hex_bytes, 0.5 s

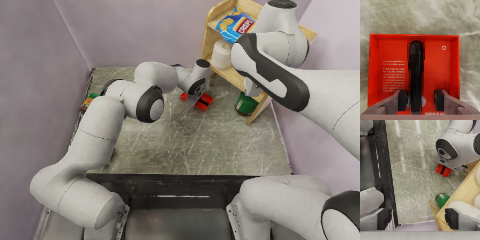R 261 540 482, 2 100 -2, 13 2 99, 77. L 128 934 698, 0 100 -1, -54 -1 -84, 35. Camera 952, 2 86 51, 100 -3 0

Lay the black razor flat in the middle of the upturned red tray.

8007FF7FB8008008000097FE7F98058008008008AC
